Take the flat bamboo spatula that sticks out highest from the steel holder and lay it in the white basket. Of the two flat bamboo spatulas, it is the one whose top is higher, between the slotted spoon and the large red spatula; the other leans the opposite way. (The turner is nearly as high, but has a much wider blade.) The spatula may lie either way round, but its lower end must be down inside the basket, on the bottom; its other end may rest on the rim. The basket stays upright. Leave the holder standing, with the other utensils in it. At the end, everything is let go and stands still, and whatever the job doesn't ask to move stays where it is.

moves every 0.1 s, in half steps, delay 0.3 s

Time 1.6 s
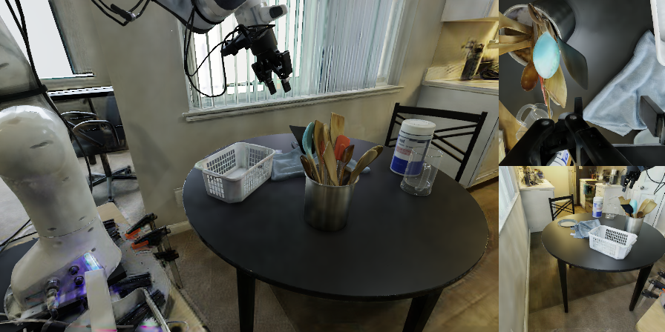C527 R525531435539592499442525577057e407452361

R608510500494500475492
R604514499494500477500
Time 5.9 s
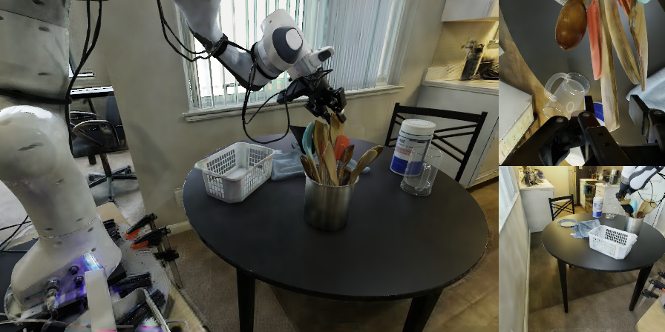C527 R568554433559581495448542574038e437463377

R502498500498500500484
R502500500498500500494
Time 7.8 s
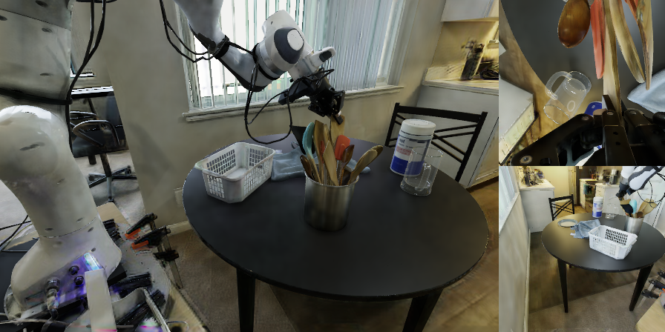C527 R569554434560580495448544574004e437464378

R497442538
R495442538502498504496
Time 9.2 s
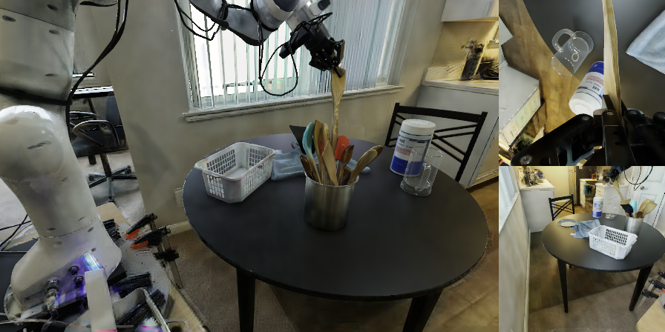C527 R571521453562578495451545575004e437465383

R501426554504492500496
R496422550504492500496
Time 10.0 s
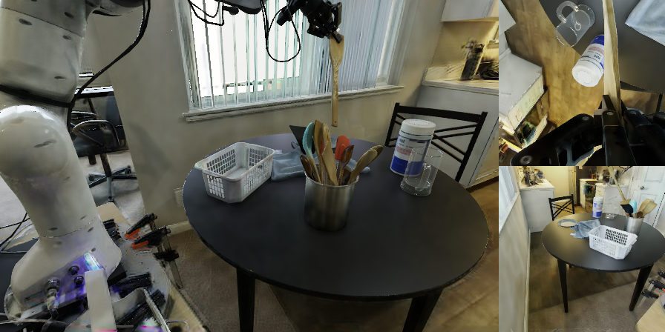C527 R570497465566575496452545575004e438469388

R432446496488502497496
R419460491486504499496
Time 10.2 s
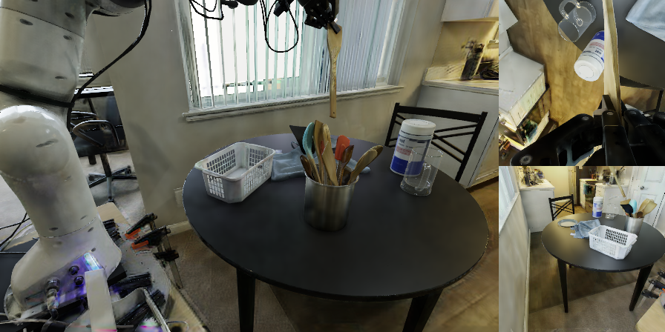C527 R568490466566575496453546575004e438469389

R409490490486508501496
R404514491484510503496
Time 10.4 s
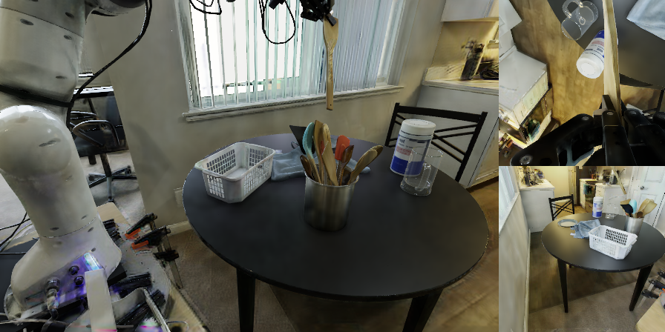C527 R564485467567574494453548574004e436469390

R408542494484510505496
R412556496484510505496
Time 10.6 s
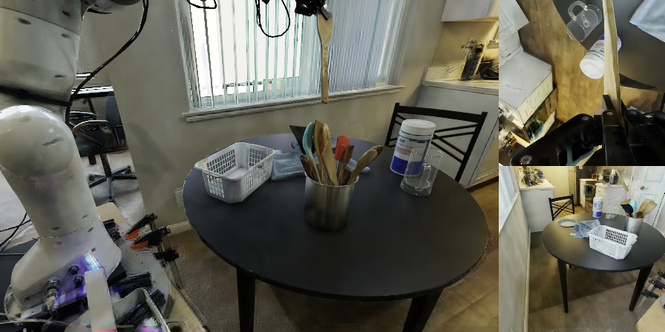C527 R559482468568573491455551573004e434467390

R420566499486510503496
R424570499486510503496
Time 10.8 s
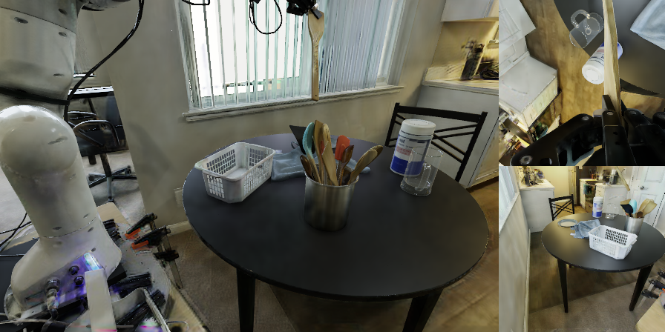C527 R552482468567573486457554572004e431466390

R428574502486510503496
R429576506486508505496
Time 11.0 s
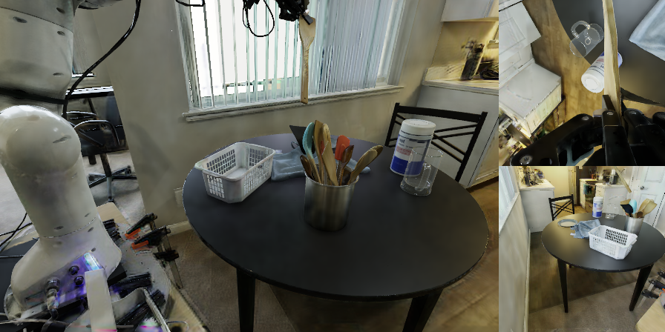C527 R547486470566572481459557572004e429465391

R433576508486508505496
R439578513486508505496
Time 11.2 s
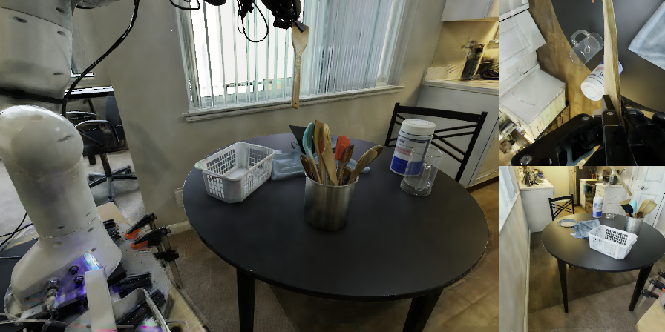C527 R542491471566572476462559571004e427465392

R444582517486508503496
R448584521486508503496
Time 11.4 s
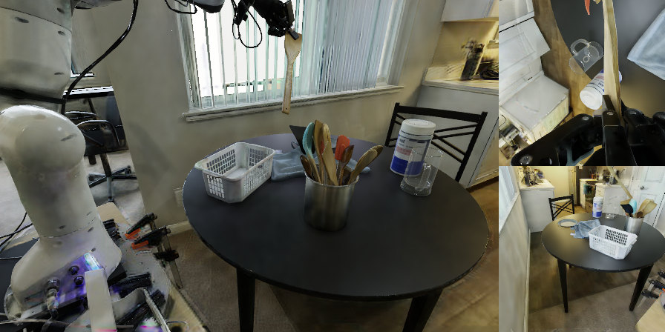C527 R537497472564571471463562570004e426465393

R452586524488508503496
R453584526488508505496
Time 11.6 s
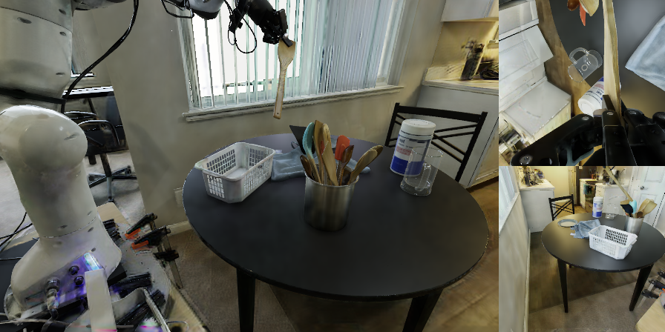C527 R532502473563570467465564568004e425466395

R455584526488508505496
R457582526488508505496
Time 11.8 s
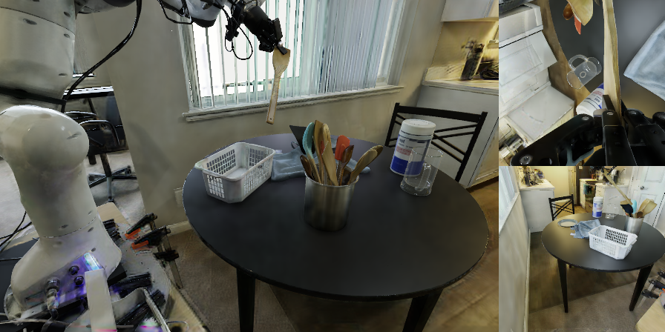C527 R529508475562569463466566567004e424467397

R461580531488508503496
R463580533488508503496
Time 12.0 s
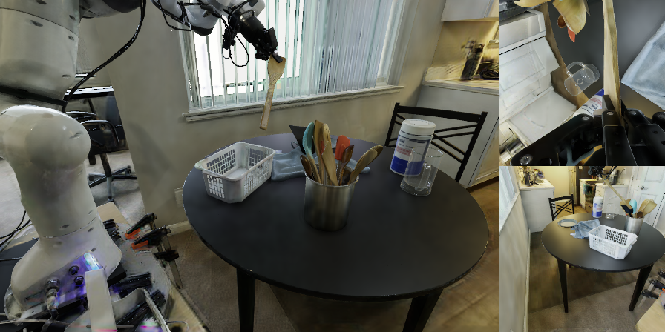C527 R525514477561568459468568566004e424469400

R463582535488508505496
R463582537488508505496
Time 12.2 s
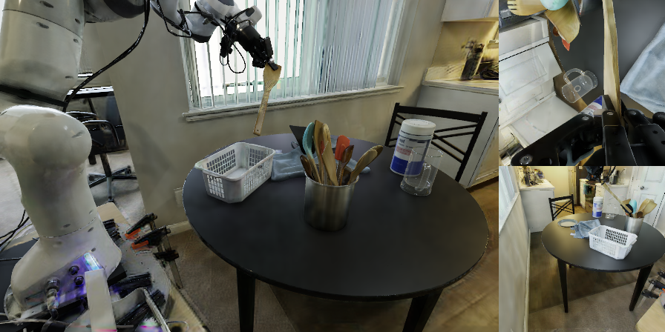C527 R522520479560567456469570564004e424472403

R463582537490508505496
R463578535491506505496
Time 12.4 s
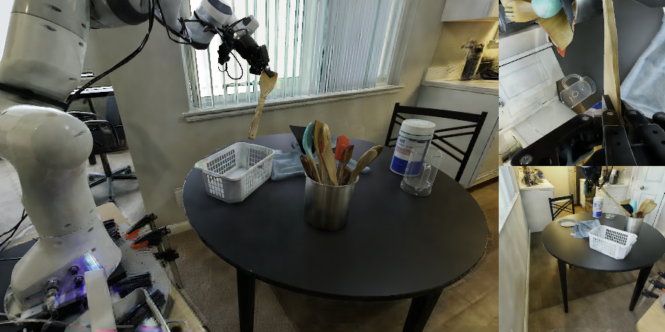C527 R519526481559565452471572562004e424475407

R474556526493504505496
R476548522495504506496
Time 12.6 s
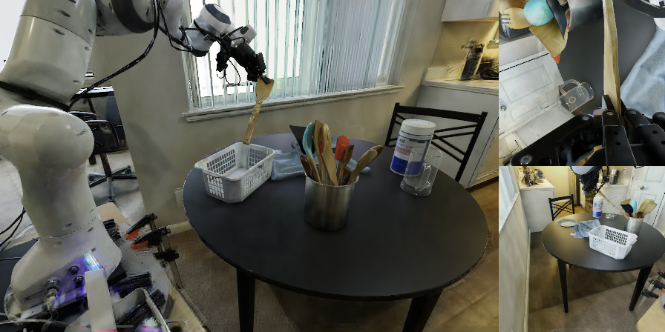C527 R516532484558564449472574561004e425479411

R476540518497504506496
R476540516499502506496
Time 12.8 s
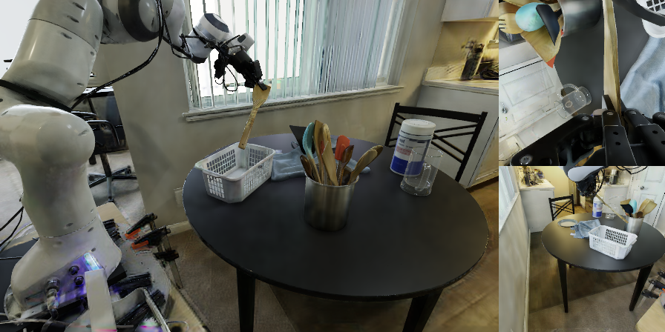C527 R513538486557562446473576559004e425483414

R477538514499502506496
R481530510499502506496
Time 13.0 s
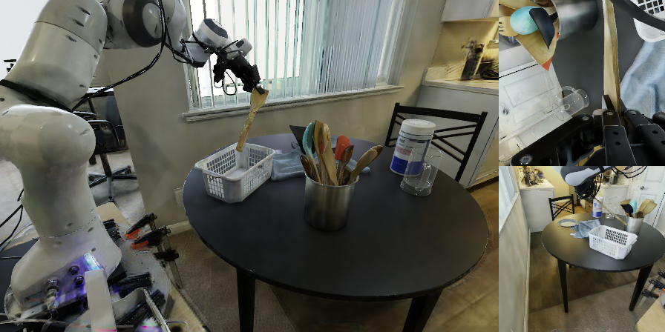C527 R511541488557561445474577558004e424485417

R483526507501502506496
R484524505501502508496
